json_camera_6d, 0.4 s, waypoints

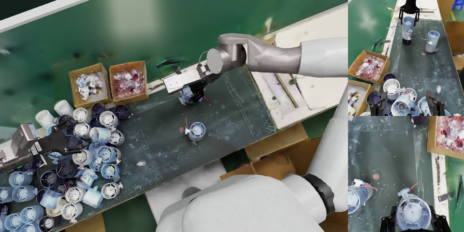R 52 -88 872, -32 25 91, -34 -93 14, 56. L -287 54 746, 75 -31 59, 50 84 -20, 70. Camera 983, 0 -23 -97
{"right": {"position": [0.052, -0.088, 0.872], "rotation": [-0.884, 0.269, -0.382, -0.343, -0.929, 0.139], "gripper": 0.056}, "left": {"position": [-0.287, 0.054, 0.746], "rotation": [0.436, -0.443, -0.783, 0.500, 0.843, -0.198], "gripper": 0.070}}

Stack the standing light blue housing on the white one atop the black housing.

{"right": {"position": [0.052, -0.089, 0.874], "rotation": [-0.884, 0.268, -0.383, -0.342, -0.929, 0.139], "gripper": 0.070}, "left": {"position": [-0.287, 0.054, 0.746], "rotation": [0.439, -0.442, -0.782, 0.499, 0.844, -0.197], "gripper": 0.070}}
